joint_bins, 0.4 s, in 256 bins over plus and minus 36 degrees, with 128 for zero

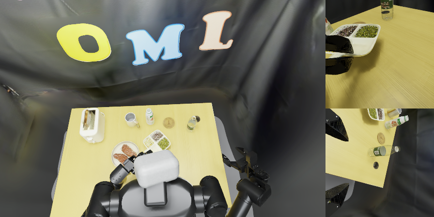R joints 31 -7 -60 -140 -2 44 79, 270 -442 247, 77 31 -56, 37 -93 -1, 92. L joints 21 25 -18 -125 -79 -16 -49, 330 48 70, 49 -46 -74, -49 55 -67, 6. Camera -26 -30 1389, 47 -2 -88, -5 -100 -1

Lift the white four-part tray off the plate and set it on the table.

128 128 128 128 128 128 128 255 125 121 122 136 119 131 130 0
